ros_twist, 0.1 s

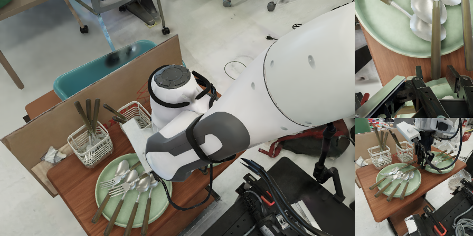R 525 40 63, 0 4 -100, 98 -19 -1, 40. Camera 236 252 822, 42 -35 -84, -64 -77 0

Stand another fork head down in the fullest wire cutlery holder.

twist: {linear: {x: -0.017, y: 0.003, z: -0.018}, angular: {x: 0.00, y: 0.00, z: 0.00}}
gripper: {position: 0.039}
